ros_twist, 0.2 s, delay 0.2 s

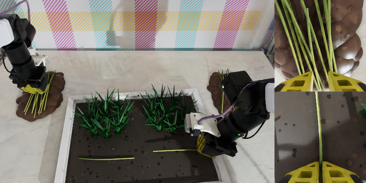R 260 -178 45, -2 47 -88, 99 -9 -7, 2. L 473 324 52, 3 0 -100, -9 -100 0, 18. Camera -30 -1 585, 68 -1 -73, -1 -100 0

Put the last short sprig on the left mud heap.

right_twist: {linear: {x: 0.060, y: -0.183, z: 0.069}, angular: {x: 0.00, y: 0.02, z: -0.93}}
right_gripper: {position: 0.000}
left_twist: {linear: {x: -0.213, y: -0.191, z: 0.071}, angular: {x: 0.07, y: -0.05, z: -0.83}}
left_gripper: {position: 0.028}
